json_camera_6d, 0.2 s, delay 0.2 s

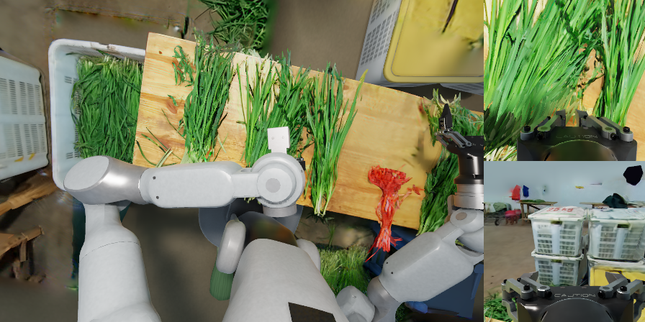R 533 -135 494, 1 -100 8, 100 0 -3, 101. L 145 4 638, 29 -9 95, 95 -7 -30, 16. Camera 723, -1 18 -98
{"right": {"position": [0.533, -0.135, 0.494], "rotation": [-0.026, -0.081, -0.996, 1.000, 0.003, -0.027], "gripper": 0.101}, "left": {"position": [0.145, 0.004, 0.638], "rotation": [-0.096, -0.993, -0.068, 0.951, -0.072, -0.301], "gripper": 0.016}}

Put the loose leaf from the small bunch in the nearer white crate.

{"right": {"position": [0.533, -0.135, 0.494], "rotation": [-0.026, -0.081, -0.996, 1.000, 0.003, -0.027], "gripper": 0.101}, "left": {"position": [0.206, 0.008, 0.641], "rotation": [-0.124, -0.991, -0.054, 0.956, -0.104, -0.275], "gripper": 0.017}}
